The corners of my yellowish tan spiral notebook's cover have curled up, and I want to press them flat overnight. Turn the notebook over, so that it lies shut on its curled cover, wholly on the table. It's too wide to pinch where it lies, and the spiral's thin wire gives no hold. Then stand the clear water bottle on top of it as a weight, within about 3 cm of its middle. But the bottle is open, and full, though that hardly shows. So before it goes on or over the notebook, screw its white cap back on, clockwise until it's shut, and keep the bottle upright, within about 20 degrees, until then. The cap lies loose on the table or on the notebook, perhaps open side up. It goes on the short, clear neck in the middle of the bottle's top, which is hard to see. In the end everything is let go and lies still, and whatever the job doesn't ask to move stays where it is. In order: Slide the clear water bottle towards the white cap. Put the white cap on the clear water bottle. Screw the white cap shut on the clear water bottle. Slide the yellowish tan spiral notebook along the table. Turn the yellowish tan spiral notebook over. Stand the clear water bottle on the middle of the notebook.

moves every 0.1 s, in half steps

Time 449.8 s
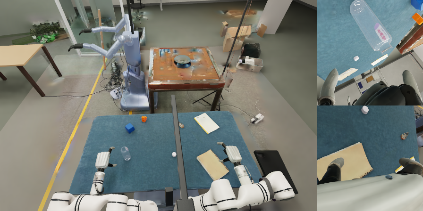C548 R600752373448575541501453588100e629685300 L417755368562562549480452586098e390688289

R475514508496494494492 L496510506497502492500
R451528519495490486492 L489520511491502485500
R434534522493486485500 L483526513489502485500
R455522515494492494500 L489516509493502489500
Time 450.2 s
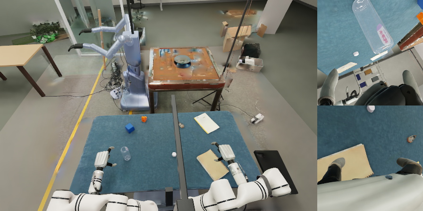C548 R593756375453581536492456589095e629686303 L415757370568557545477458588098e390687290

R455522515495492492494 L489518509493502491500
R447530520493490485494 L489522511491502485500
R430534523491486487500 L483528513491502483500
R455522515494490494500 L489520509493502489500
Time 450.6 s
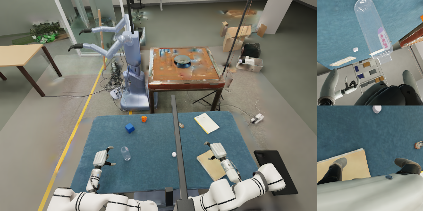C548 R582762380459587528481461590088e627688310 L413762373575552541474466590098e390687293

R455522513495490492494 L493520508493502491500
R449530519493490485494 L491522511491504485500
R430532521493488485500 L487528513489504483500
R453520515495492492500 L491520507493502491500
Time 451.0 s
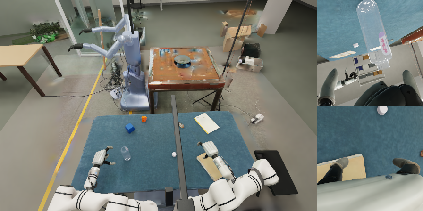C548 R573768383466591523472467590083e625690316 L411765375580547537472474592098e391688295

R451522515494490494494 L493518508493502491500
R447530520493488487494 L491522511491504483500
R432534522493486485500 L489528513491504483500
R455520513495492492500 L493522508495504492500
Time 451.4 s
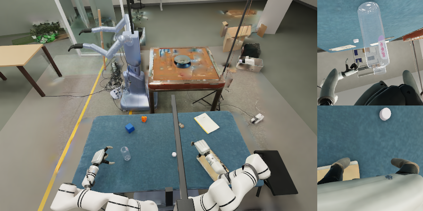C548 R562774387473595516462474589077e620693325 L408770377585540534471482594098e391691298

R453522513495492492494 L495520508493504491500
R447530518493490485494 L491522509491502485500
R428534521491486485500 L489528511489504483500
R453522515495490492500 L495522508493504489500
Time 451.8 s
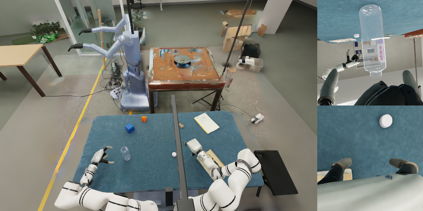C548 R552779390481598510454482587071e613695333 L406773379590532530471491595098e393695301

R453522515495490492494 L499522508494504494500
R449530519493490485494 L501526510493502487500
R435530520493488485500 L501530512491502487500
R453522513495490492500 L503522508495504492500
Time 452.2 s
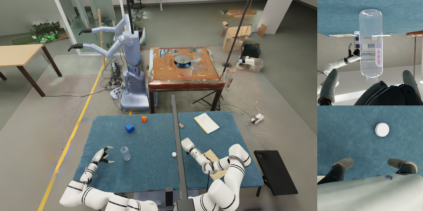C548 R543785394490599505447490584065e605696341 L406778381593526528472498596098e395701304

R463518512496492494494 L514518507
R469518512497494492494 L522518505
R465516510497494492500 L524516506498500498500
R471514508496494494500 L518512507
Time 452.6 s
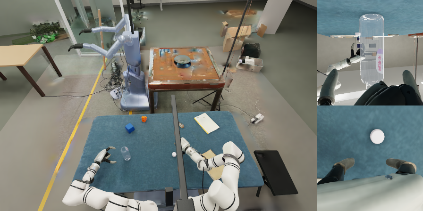C548 R537788396495600502443495582059e598696345 L409781382593526526473499596098e396703305

R478512507496496496500 L514508507
R484508507498496496500 L512506505
R484506505 L512506503
R486508503498498496500 L510506503
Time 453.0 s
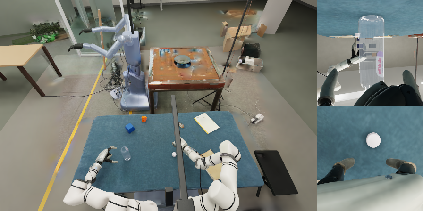C548 R533790397498600501441498581059e595696347 L411782383593525527473499596098e396704306

R486508503 L510506505498500498500
R484506505498496498500 L510506505
R490506503 L506504502
R496502500 L504504500
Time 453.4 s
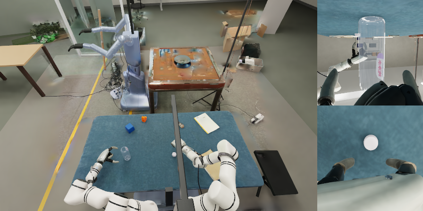C548 R531791398500600500440500580059e592696348 L413783384593525526473500596098e397704306

R498500498
hold
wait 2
R488516493 L520502507
R477530484 L541504515
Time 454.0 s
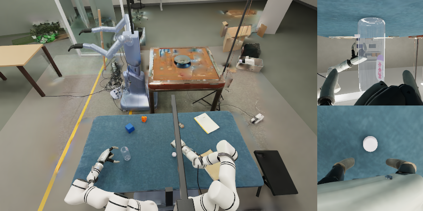C548 R531792398499600501440499580059e592697348 L414784384593526526473500596098e397705306

R473536480 L551502517
R479530485 L541500515
R487524491 L529500510
R492522493 L524500508
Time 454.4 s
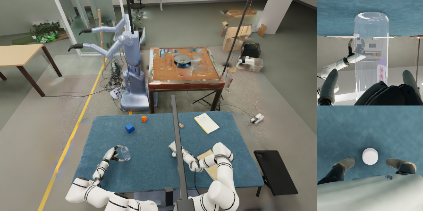C548 R526798395499600500439499580059e588704348 L423785387593525526473500596098e397704308

R498518498 L520500507
R500516498 L520500505
R500512498 L514500505
R500514498 L514500503
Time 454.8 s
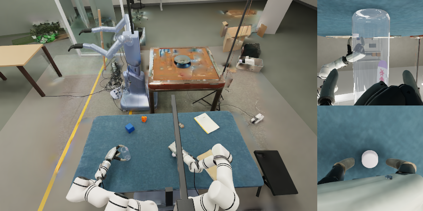C548 R526801395499600500439499580059e587706347 L426785388593525526473500596098e398704309

R500516498 L514500505
R500518496 L516500503
R500516498 L514498503
R502510498500500498460 L510500503500500498460
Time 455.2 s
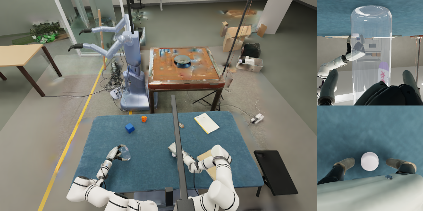C548 R526803395499600500439499580047e586708347 L428785389593525526473500596087e398704309

R502504498500500498460 L504500502500500498460
R500502498498500500469 L502500500500500500460
R498502498498500500473 L502498498500500500460
R500500500500500500473 L502498500500500500460
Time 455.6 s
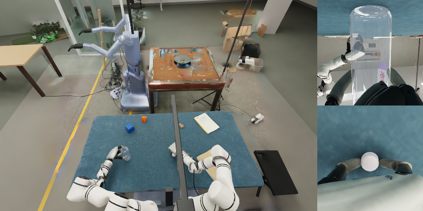C548 R526803394500600500439500580033e586708347 L429785389593525527473500596049e398704309

R500500500500500500473 L500498500500500500460
L500498500500500500460
L500498500500500500460
hold
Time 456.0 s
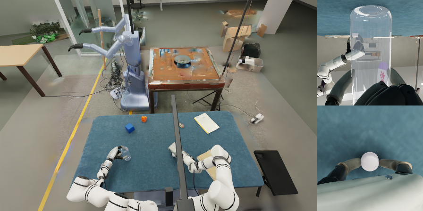C548 R526803394500600500439500580033e586708347 L429785388593525526473500596049e398704309

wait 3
R500478500 L510496503
R500454500 L522492505
R501440508502496500490 L542492509
R505442512502494500490 L551494513
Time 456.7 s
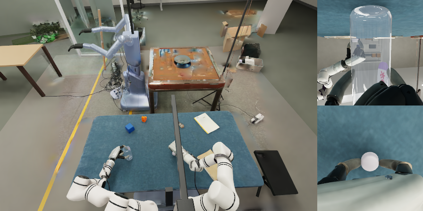C548 R526795394500600500438500579033e588701348 L434784389593526526473500596049e398704310

R513448521500484500490 L559496514
R514450527500478500490 L563496512
R520448531502474498490 L563496512
R516448529502474498490 L563498512
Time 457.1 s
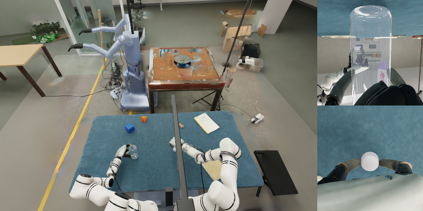C548 R527787398499600499428500570033e594691348 L444784391593526526473500596049e400705312

R512448529504472498490 L563498512
R506446526504472498490 L565498510
R505446522504472496490 L563496512
R499446522504474494490 L563496512
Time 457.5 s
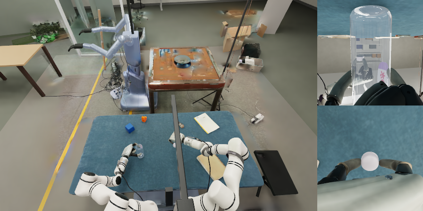C548 R527776402497600497417499555033e601686344 L456784393593526526473500596049e403708316

R495448522506472494490 L565494512
R485446519506470494490 L565494512
R479450513506468494490 L565494512
R473452508506468496490 L563496512
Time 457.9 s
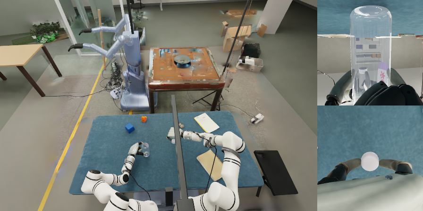C548 R523764404499600498407500536033e591673349 L469784396593526527472500596049e408712320

R468458502506470498490 L565496512
R462460499504472498490 L565496512
R454466495502472498490 L565496510
R448472495502470498490 L565496510
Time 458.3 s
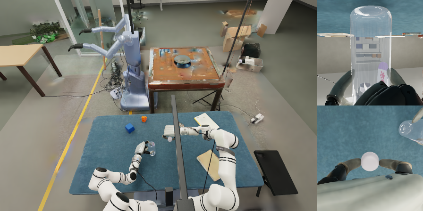C548 R516757404500600499402500520033e583669351 L480784398593526526473500596049e414716324

R445482488502470500490 L561496512
R449488489502474500490 L555496510
R463494489500482500490 L542498507
R470500494502488498490 L536498506
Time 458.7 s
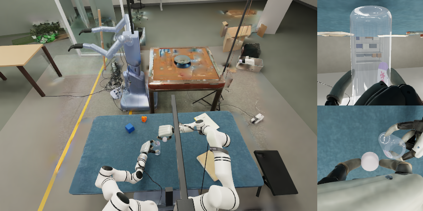C548 R506754402499600500400499503033e575672353 L491784400593525527472501596049e421719328

R474506494502490498490 L532498506
R476506494500492500490 L530496504
R482504497500494500490 L526498504
R488502497 L516498505
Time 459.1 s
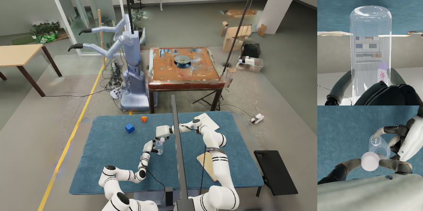C548 R502755402499600500400499499033e571674354 L496784401593525527472501596049e425721329

R490506497 L514498503
R490510499 L512500503
R490512501 L514502501
R488510503 L514502501
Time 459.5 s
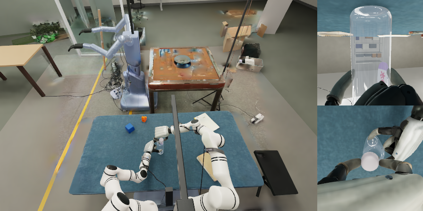C548 R500756402499600500400499498033e570675354 L497785401593525527472500596049e427721329

R492508501 L512502501
R496504500 L508498501
L504498500
L504498500
L504498500
L504498500
L504498500
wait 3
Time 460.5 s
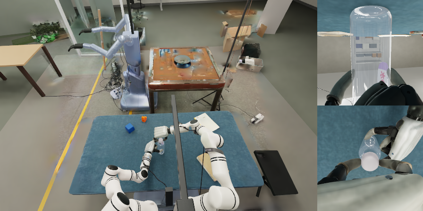C548 R499757402500600500400500498033e569676355 L498785401593525527472500596049e427722329

hold
R500506502
R500512502
R502512500
R502510500
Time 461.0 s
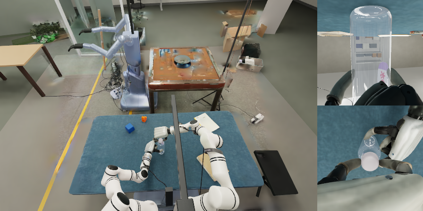C548 R499759402500600500400500498033e568678355 L499785401593525527473500596049e428722329

R502510500
R502512498
R502514500
R500512500
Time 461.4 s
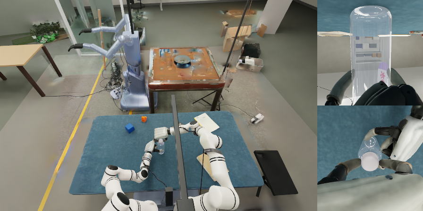C548 R499761402500600500400500498033e568680355 L498785402593525527472500596049e428722329

R500512500
R500510500
R500512500
R500500500
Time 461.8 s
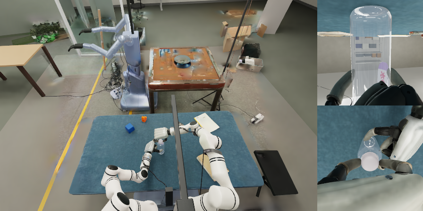C548 R498762402499600500400499498033e568681355 L498785402593525527472500596049e428722329

R500500500
R502500500
hold
hold
R500500500500516500490
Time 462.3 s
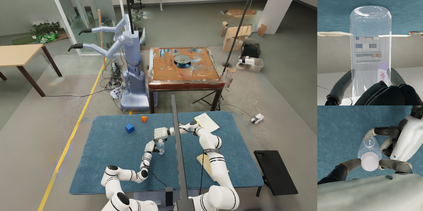C548 R498762402499600500400499500033e569680355 L498785402593525527472500596049e427722329

R500500500500532500490
R502500500498542500490
R504500498498542500490
R504500498496542500490
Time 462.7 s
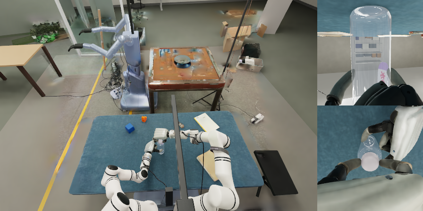C548 R498762402500600502403499525033e578676353 L498785402593525527472500596049e427722329

R502502500496540502490
R504500498496528502490
R497506480488522501490e562650466 L504500496
R504500496494522502490e532626466
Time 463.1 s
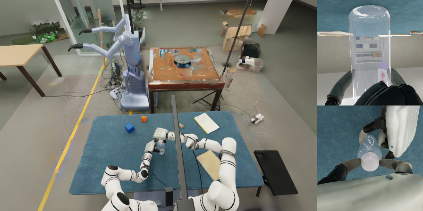C548 R498762402501600501409500540033e591693349 L499785401593525526473500596049e428722329

R502498500498530502490
R502500498500536502490
R500500498502538500490
R498502498500540500490
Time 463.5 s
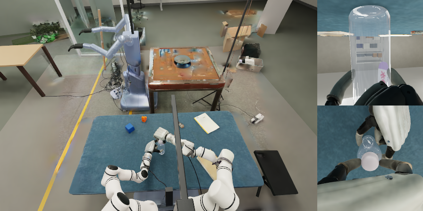C548 R499762402499600500423499564033e587716342 L499785401593525526473500596049e428722329

R498502498500540500490
R498502496500538500490
R500502496500538500490
R500504496500538500490e460432553
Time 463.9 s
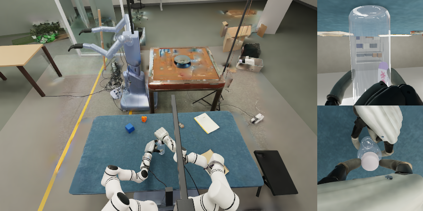C548 R499762402497600500446499584033e575722341 L499785401593525526473500596049e427722329

R500504496500538498490e455400569
R502504498503534490490
R502506496501536492490
R502506496498538496490
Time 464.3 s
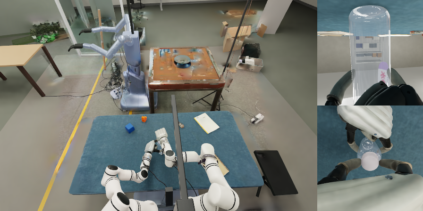C548 R498762402499600501467498594033e564710349 L499785401593525527473500596049e427722329

R502506496498538498490
R500506496498540500490e420472497
R500506496498540500490e418464495
R500504496498538498490
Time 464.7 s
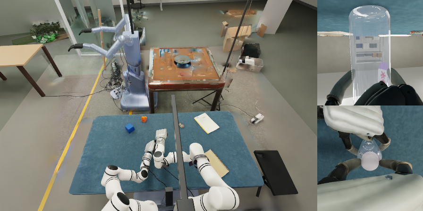C548 R498762402499600501498499600033e546706348 L499785401593525526473500596049e427722329

R500506496498538498490
R500508496498540498490
R500508496498540500490e412468460
R500506496500524500490e447472476
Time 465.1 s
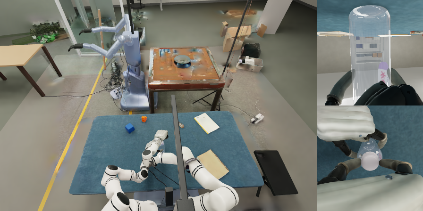C548 R499763402500600501524499597033e531702342 L499785401593525526473500596049e427722329

R500502496500506500490
R498508496
R498510496
R500500500
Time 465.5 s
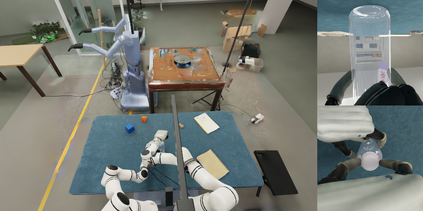C548 R499763402500600502525498597033e529701341 L499785401593525526473500596049e427722329

R500500500500500500490
hold
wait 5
R500500500500500500523
R500500500500500500523
